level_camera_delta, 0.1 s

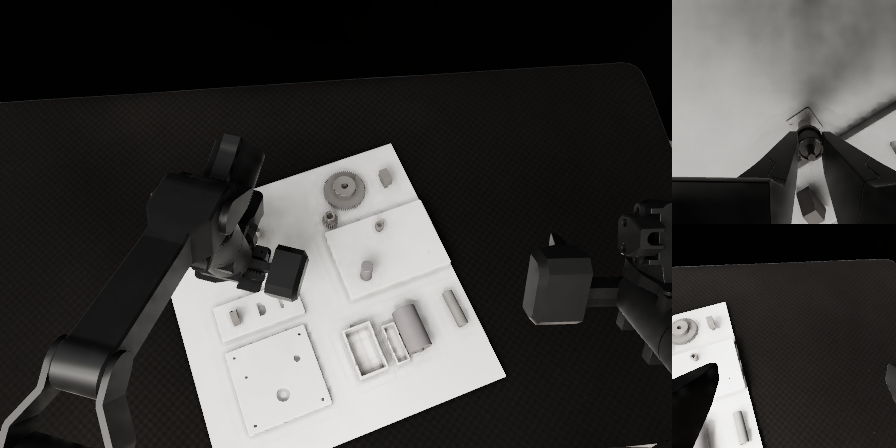R 245 488 204, -3 63 78, 100 1 3, 86. L -130 735 260, 2 100 8, 97 0 -25, 10. Camera 779, 0 91 42, 100 0 0

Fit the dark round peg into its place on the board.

R500500500500500500500 L500503500500500500493
